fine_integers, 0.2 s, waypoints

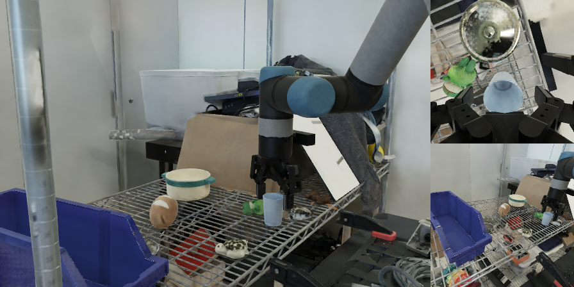R 533 -127 55, -1 0 -100, -96 26 1, 85. Camera 61 604 368, 65 -73 -20, -75 -67 0
53345,-12748,5457,19045,-24908,-107,8490

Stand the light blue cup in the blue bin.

53416,-12784,5727,19052,-24929,-37,8489
